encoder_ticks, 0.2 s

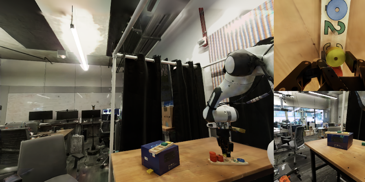R joints -33 11 -5 -125 2 136 -98, 437 -338 54, -1 0 -100, -86 51 1, 36. Camera -57 508 389, 90 -40 15, -40 -92 -5
1678,2174,1987,622,2069,3599,928,36

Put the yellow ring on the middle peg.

1678,2181,1988,621,2070,3608,928,0
